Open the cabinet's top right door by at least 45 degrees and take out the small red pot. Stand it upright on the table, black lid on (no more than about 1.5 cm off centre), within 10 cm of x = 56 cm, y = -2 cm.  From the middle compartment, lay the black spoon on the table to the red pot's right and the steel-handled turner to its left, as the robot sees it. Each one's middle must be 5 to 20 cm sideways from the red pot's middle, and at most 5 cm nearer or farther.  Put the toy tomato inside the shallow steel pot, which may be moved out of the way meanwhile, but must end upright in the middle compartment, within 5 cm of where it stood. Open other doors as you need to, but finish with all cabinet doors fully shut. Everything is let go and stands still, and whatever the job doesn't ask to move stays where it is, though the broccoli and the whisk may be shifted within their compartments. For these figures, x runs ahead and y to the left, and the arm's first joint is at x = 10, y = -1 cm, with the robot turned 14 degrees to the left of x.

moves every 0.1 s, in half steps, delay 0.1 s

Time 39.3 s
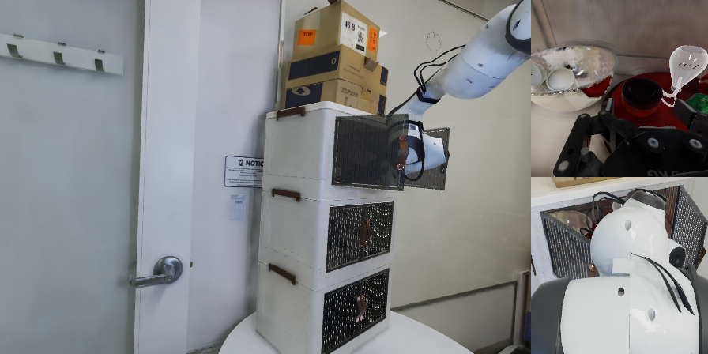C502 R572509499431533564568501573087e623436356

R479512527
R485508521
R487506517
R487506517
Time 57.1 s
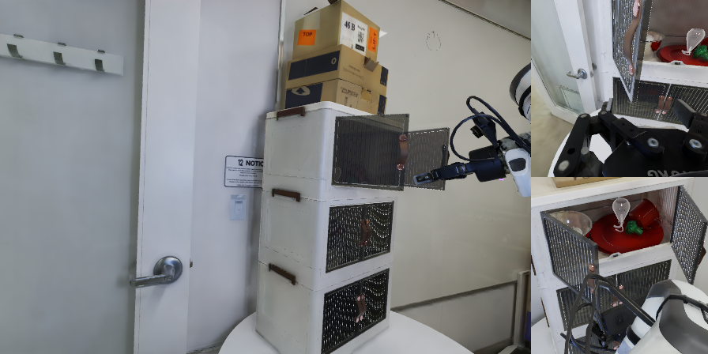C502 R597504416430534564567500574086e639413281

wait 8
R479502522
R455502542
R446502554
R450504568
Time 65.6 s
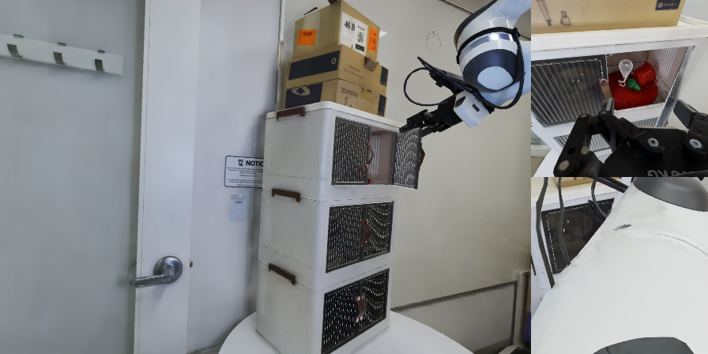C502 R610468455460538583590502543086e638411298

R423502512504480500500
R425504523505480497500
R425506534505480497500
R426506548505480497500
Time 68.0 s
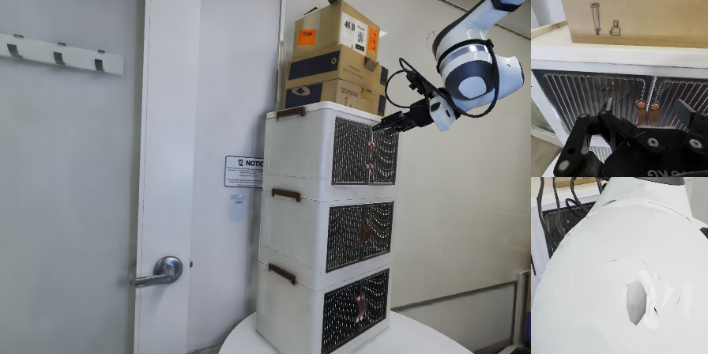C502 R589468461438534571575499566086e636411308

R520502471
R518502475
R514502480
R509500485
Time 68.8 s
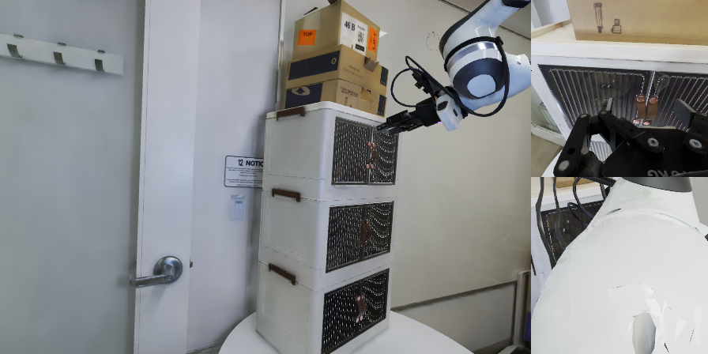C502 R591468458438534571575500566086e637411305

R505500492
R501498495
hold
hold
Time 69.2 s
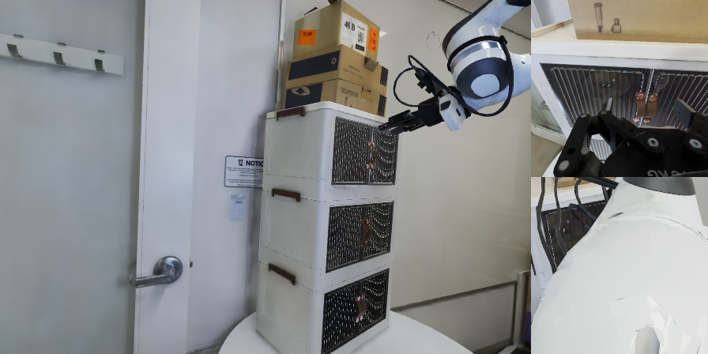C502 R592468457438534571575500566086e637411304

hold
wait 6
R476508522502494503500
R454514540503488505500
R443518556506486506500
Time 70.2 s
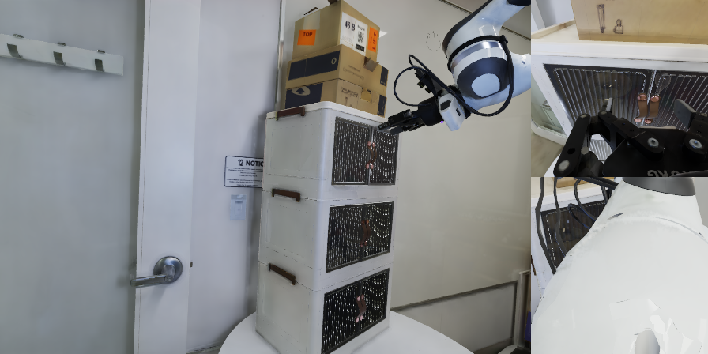C502 R590468457436534569574501567086e637411304

R451514565507492503500
R461508566507498500500
R469500564507500500500
R471496560507502500500
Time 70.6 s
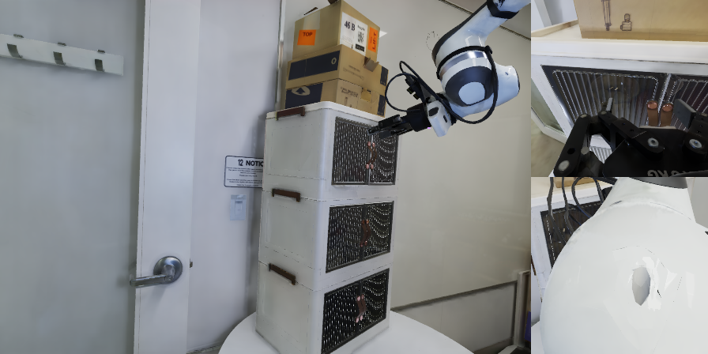C502 R583470461432532566570502571086e635412311

R480494548506502499500
R486496539506502499500
R493498530504504500500
R492498529504504500500
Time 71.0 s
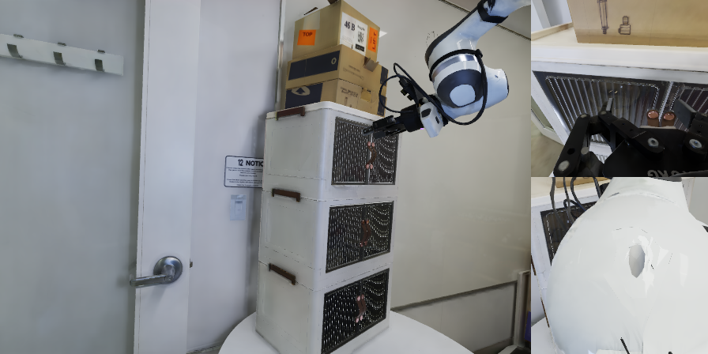C502 R581470465432532566570502572087e634412314

R492498529504504500500
R492498529504504500500
R509496511503508498500
R522496498502510496500
R531496486502512496500
R526494482502510496500
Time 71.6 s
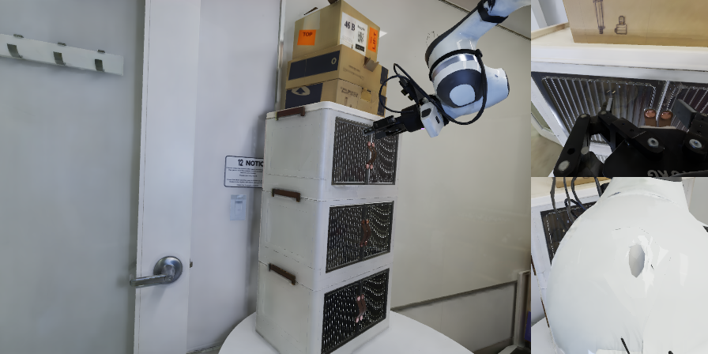C502 R583470465433532567571502570087e634412314

R527494472502508496500
R527496464501508497500
R529498463501508497500
R527500464501508497500
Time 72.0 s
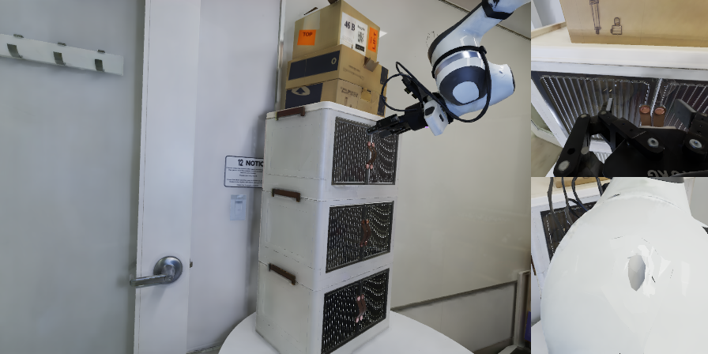C502 R585469464436533569573501568087e635412312

R526500465499508498500
R525500468499506498500
R525500468499506498500
R526500470499506498500
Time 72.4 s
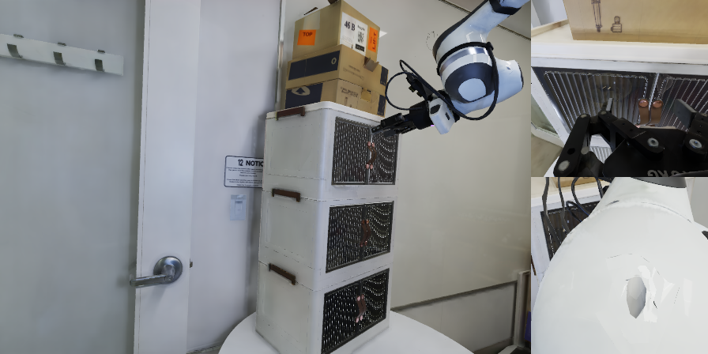C502 R588469461437534570575500566087e636411309

R522500475500506500500
R518500480
R516500483
R515500486
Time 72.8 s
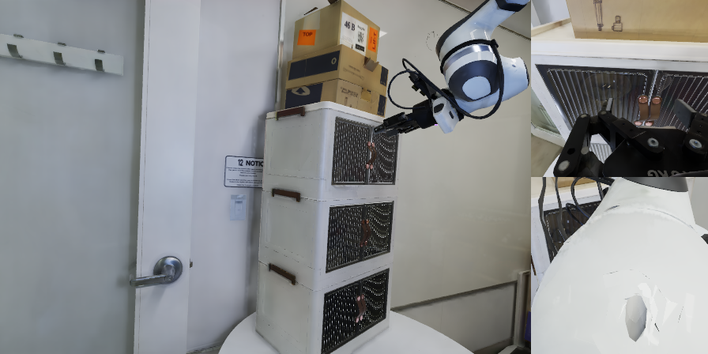C502 R589469459438534571575500566087e636411306

R513500487
R512498488
R508498490
R504498495
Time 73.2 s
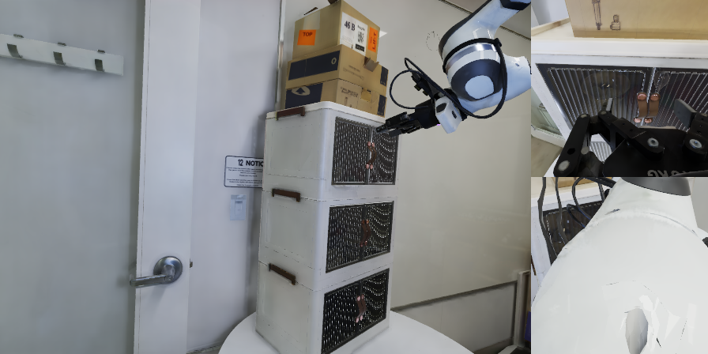C502 R590469458439534572577501564087e636411305

hold
hold
R497502502
R497502502
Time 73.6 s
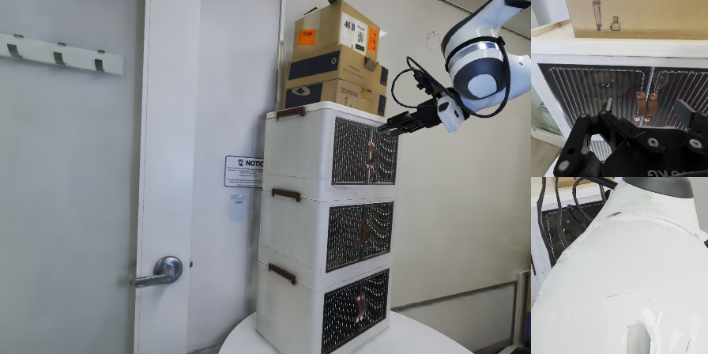C502 R591469457439534572577501564087e637411304

R497502502
R498502504
R499502503
R499502503
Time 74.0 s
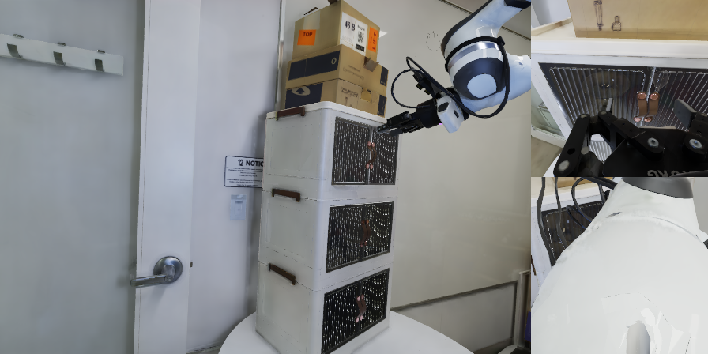C502 R591469457439534572577500564087e637411304

R499502503
R499502503
R502532503500500500495
R505562504500500500495
R507588503501500502495
R505578504
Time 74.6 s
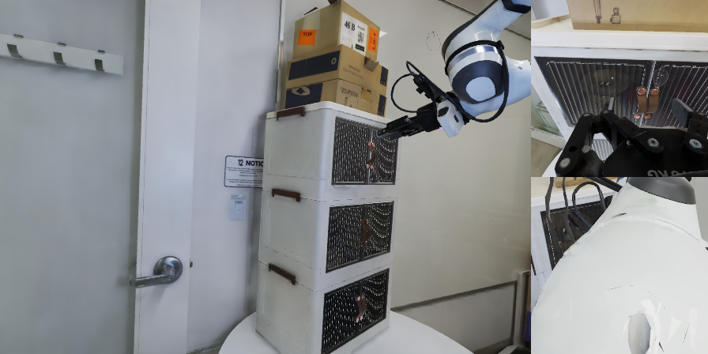C502 R591473457440533573577500563082e637411305

R504578502501496502495
R505578504504496502495
R504584502505496504500
R505570504505498504500
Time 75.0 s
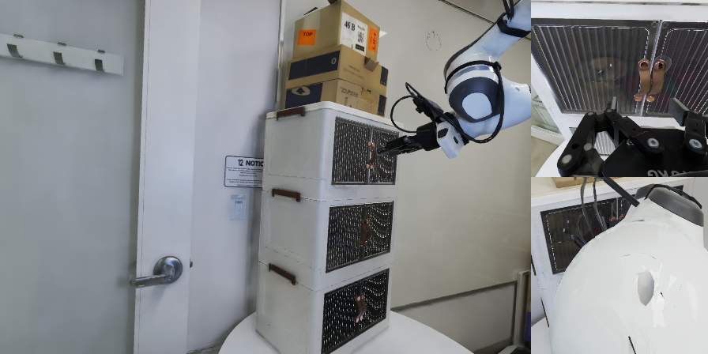C502 R592486457440534573577500563076e636411310

R508572505503498505495
R508574505505498504495
R509582504505498504500
R509570504505498504500
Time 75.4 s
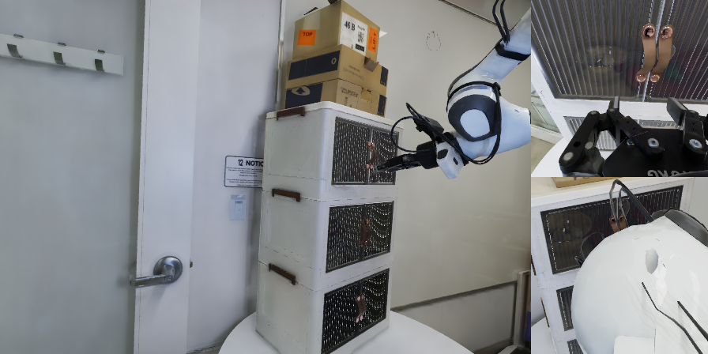C502 R593499456440533573577500563071e635413316

R509572506503498505495
R509574506503498505495
R509582506506498506500
R509570506505498504500
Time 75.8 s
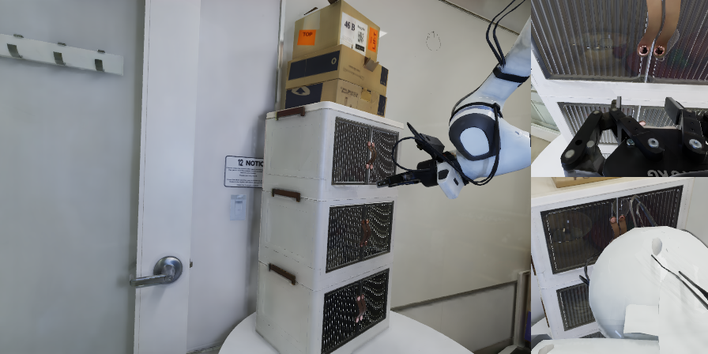C502 R594511456440532573577500564066e634414323

R510574505505498504495
R510576508504498507495
R509584506504498507500
R509570506504500507500
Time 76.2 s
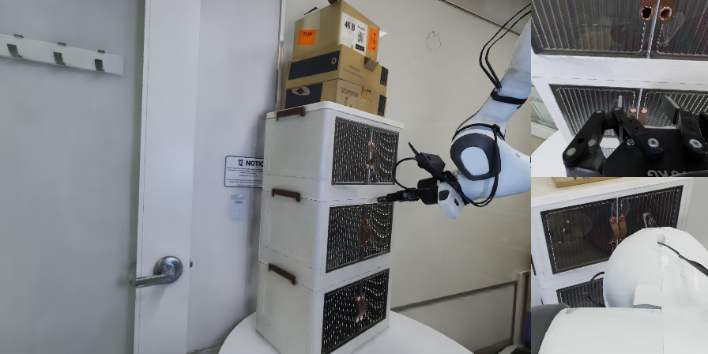C502 R595523456439531573577500564061e633417331

R508574509506498506500
R506576513506496506500
R505584516506496506500
R504570518504496507500
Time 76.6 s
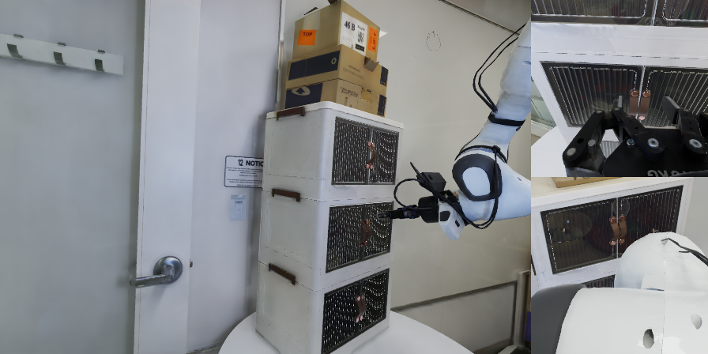C502 R596535456438529573576499565061e633422339

R500574531505494509500
R495572538505494509500
R492572540505494509500
R493558535504494507500
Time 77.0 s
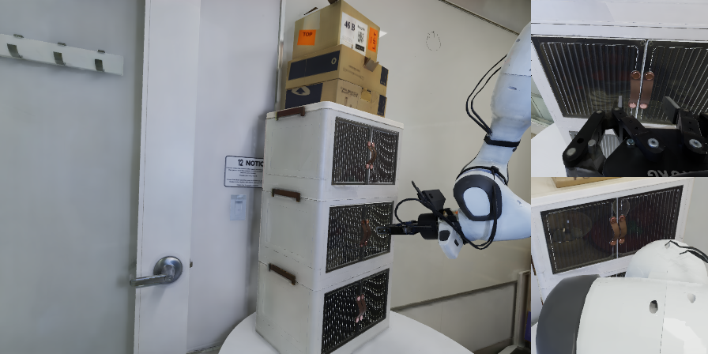C502 R596547457436527572575500567061e632428349

R485534540503496505500
R480514545503496505500
R474498546503498505500
R471494541501498506500
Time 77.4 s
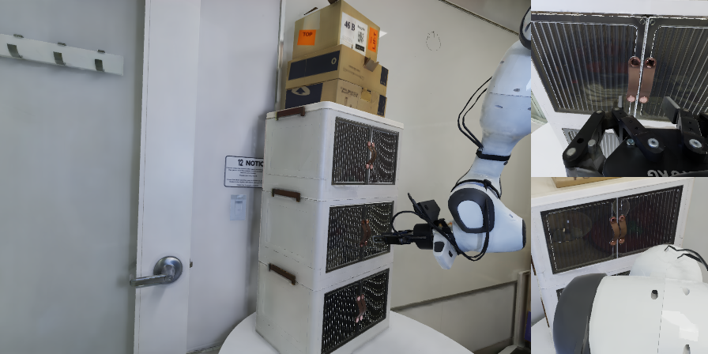C502 R595553461435526571574499568061e632433355

R471498534
R474502530
R480504524
R480504521496500505500
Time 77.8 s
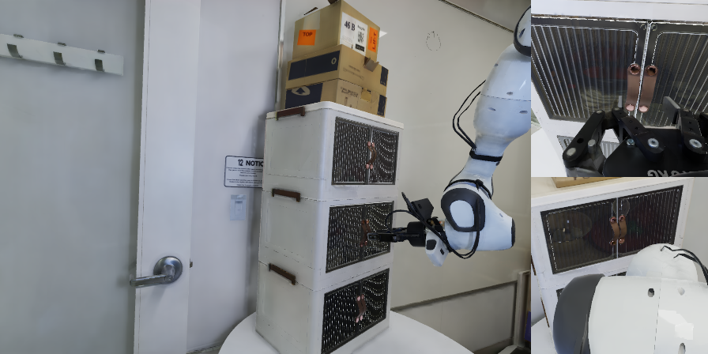C502 R592552465434524571573498568061e631435357

R479504520496500505500
R478502521496500505500
R481502519496500505500
R486502516496500505500
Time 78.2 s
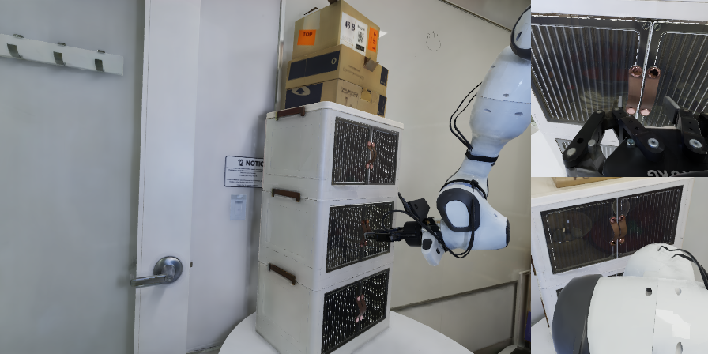C502 R590552466434524571573497568061e630436357

R488502512496502505500
R492502510496502505500
R492502510496500505500
R492502510496500505500
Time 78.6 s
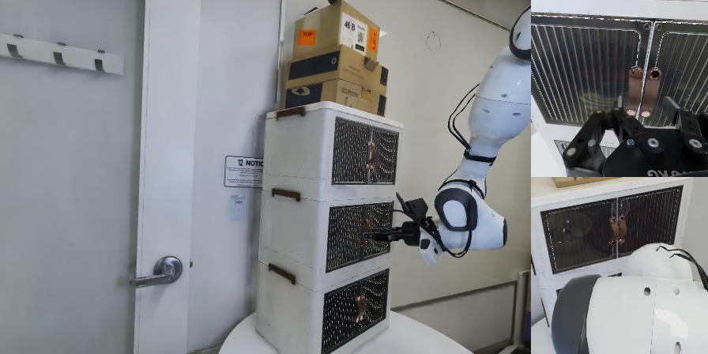C502 R589552467434524571573497568061e630436358

R494502509496500505500
R497500507496500505500
R500500504
hold
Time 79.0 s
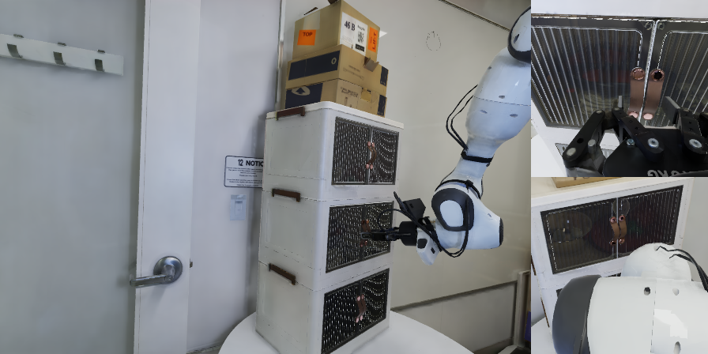C502 R588553468434524571573500568061e630437358

hold
hold
R498500497
R497500495
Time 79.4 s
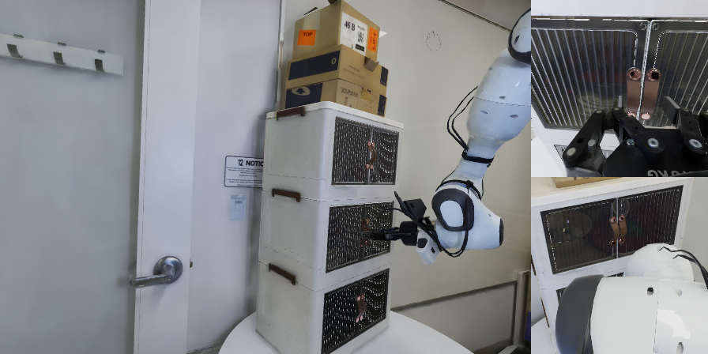C502 R589553469434524571574501568061e630437359

R498500497
hold
hold
R492498495
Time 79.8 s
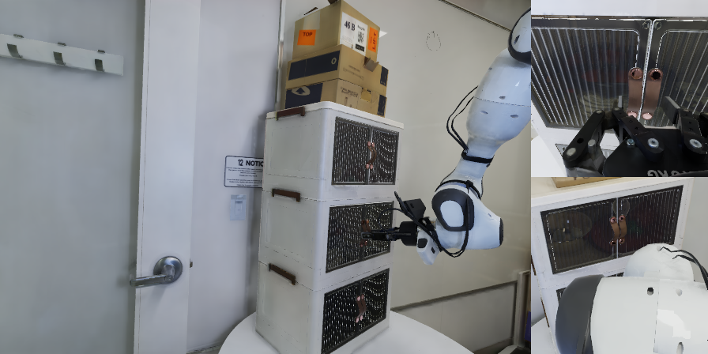C502 R588553468434524571573501568061e630437359

R485498491
R475498482
R468498475
R476498477
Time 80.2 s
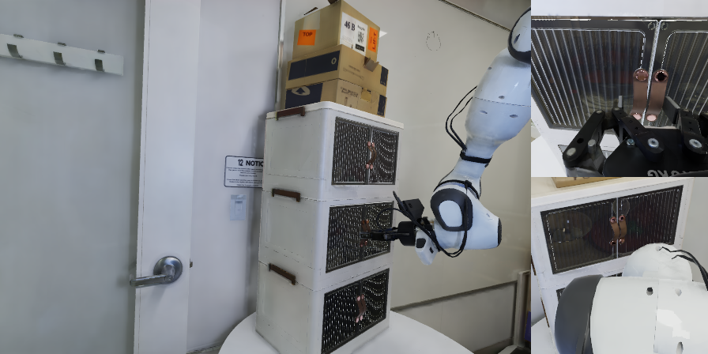C502 R586553467433524570572501569061e630437359

R483498480
R489498474
R494498466
R499498461
R506498452
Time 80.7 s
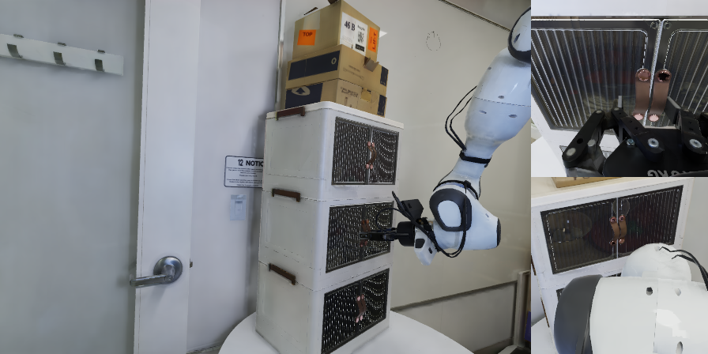C502 R586553467433524570573502569062e630437358

R510498447
R512496443
R514496442
R515496444
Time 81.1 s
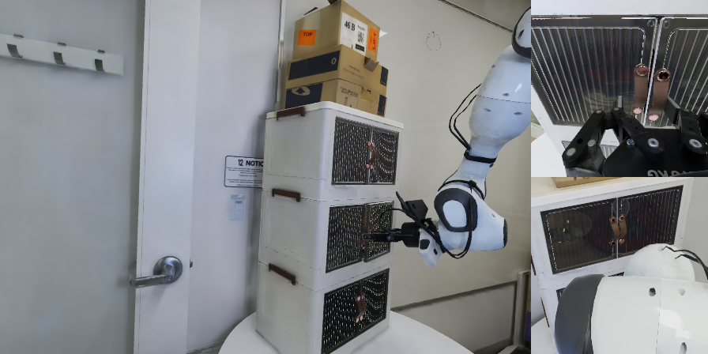C502 R589553465434525571574502568062e631436357

R515494444
R515494444
R516492446
R516492446503496498500
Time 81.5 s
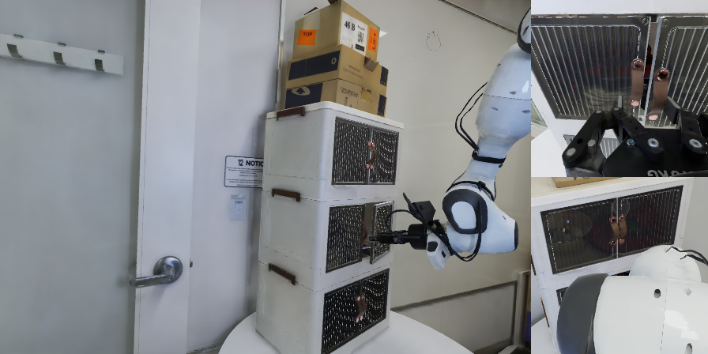C502 R592554462435525572574502567062e632434356

R516492446503496498500
R514492449504496500500
R510490452506496499500
R509490453506496499500
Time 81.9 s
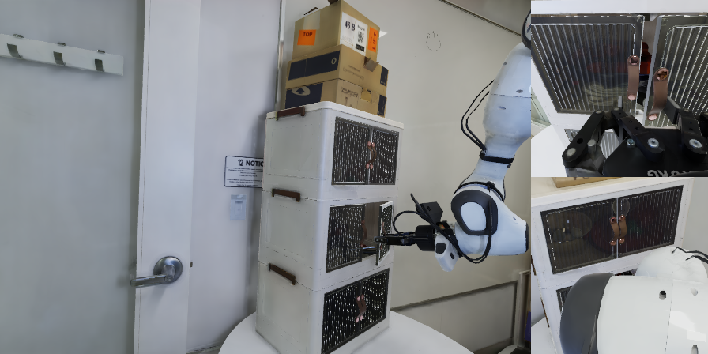C502 R596554459435525572575503567062e633433355

R507490454505496497500
R507490454503494498500
R503490456503494498500
R497490457503494498500
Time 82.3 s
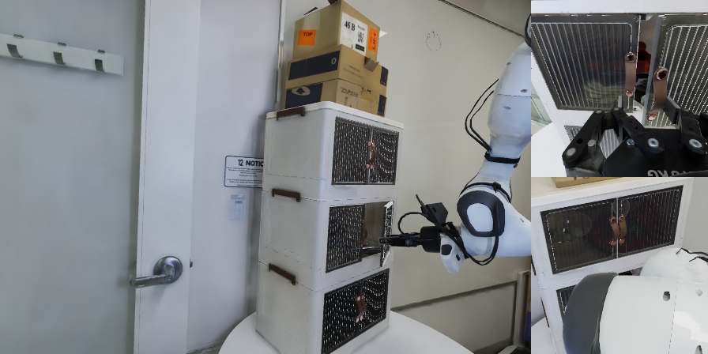C502 R599554458435525572575502567062e634433355

R492488460
R490488461
R489488462
R489488462
